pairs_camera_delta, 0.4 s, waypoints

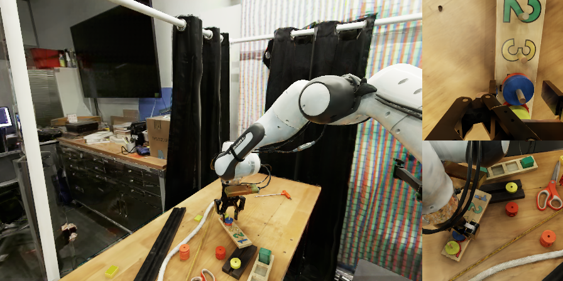R 81 343 894, -1 99 13, -94 3 -34, 52. Camera 597, -3 -97 -24

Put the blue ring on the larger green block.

position x=+0 y=+0 z=+3 rotation rx=+0.6 ry=+0.0 rz=-0.8 grip=+1
